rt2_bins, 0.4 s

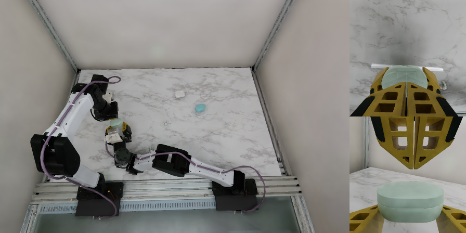R 290 241 99, 98 16 13, 14 -98 17, 57. L 302 248 151, 12 -13 -98, 14 -98 15, 1. Camera -147 -17 938, 50 -2 -87, -3 -100 1

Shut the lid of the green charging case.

0 128 128 128 128 128 128 211 127 128 128 128 128 128 211
